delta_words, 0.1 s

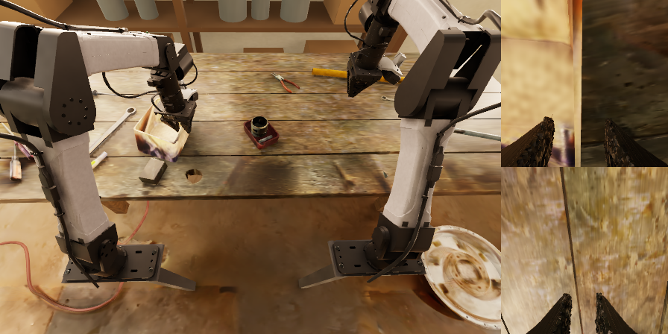R 309 417 536, 0 100 0, -8 0 -100, 18. L -204 502 460, 0 100 -1, 98 0 -20, 36. Camera 555, 1 84 54, 100 -1 0

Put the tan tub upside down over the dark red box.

R right 0 tipaway 0 close 1 L right 2 down 7 away 2 tipaway 1 close 1
